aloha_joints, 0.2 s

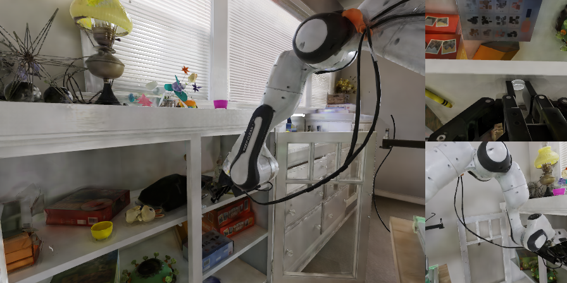R joints -9 53 0 -111 -1 198 1, 704 -111 -374, 56 -9 -82, 15 99 0, 17. Camera 193 559 -35, 61 -78 -11, -79 -61 -1
[-0.162, 0.917, 0.004, -1.932, -0.013, 3.464, 0.015, 0.19]

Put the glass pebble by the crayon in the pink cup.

[-0.173, 0.924, 0.012, -1.922, -0.017, 3.462, 0.020, 0.00]
